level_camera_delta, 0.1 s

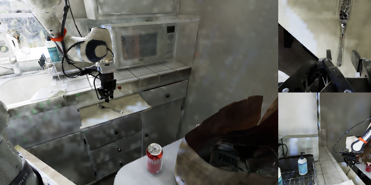R -175 390 629, -2 100 -2, 36 3 93, 40. Camera 576, -2 50 87, 100 3 0

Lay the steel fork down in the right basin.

R500515511502502498499
